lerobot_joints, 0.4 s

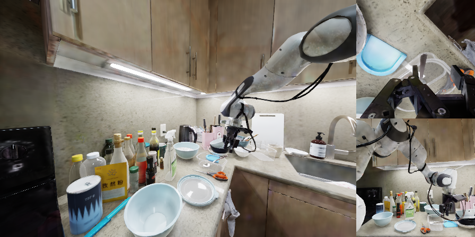R joints 7 25 -25 -108 30 127 -104, 616 -135 120, 7 21 -97, -94 35 1, 55. Camera 176 480 391, 89 -46 -7, -46 -89 0
{"j1.pos": 7.0, "j2.pos": 24.7, "j3.pos": -25.4, "j4.pos": -107.6, "j5.pos": 29.8, "j6.pos": 127.5, "j7.pos": -103.8, "grip.pos": 63}

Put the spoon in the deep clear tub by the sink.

{"j1.pos": 5.7, "j2.pos": 30.6, "j3.pos": -23.1, "j4.pos": -105.8, "j5.pos": 32.3, "j6.pos": 131.5, "j7.pos": -106.6, "grip.pos": 63}
